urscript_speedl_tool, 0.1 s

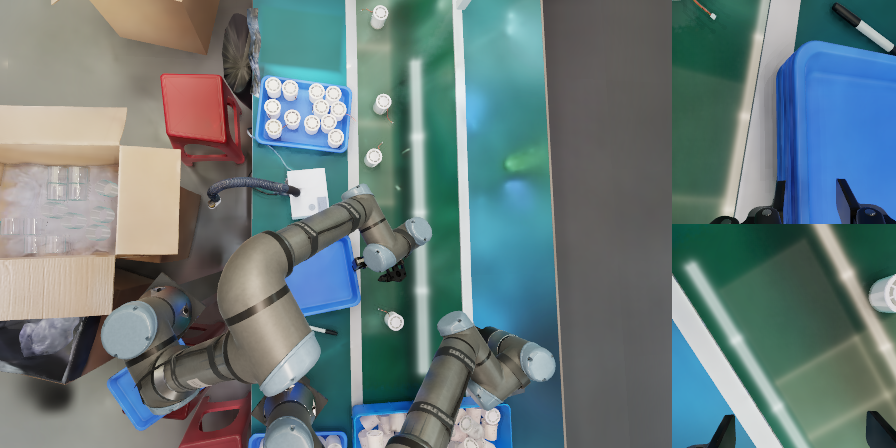R 535 1026 -258, 0 100 0, -88 0 48, 87. L 211 1129 -65, -35 87 -35, -89 -43 -16, 37. Camera 1242, 12 99 7, 99 -12 0

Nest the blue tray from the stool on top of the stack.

speedl(in_tool([0.000, 0.000, 0.000, 0.00, 0.00, 0.00]), a=5) # right
rq_move(1) # right
speedl(in_tool([0.001, 0.001, -0.003, 0.00, 0.00, 0.00]), a=5) # left
rq_move(149) # left
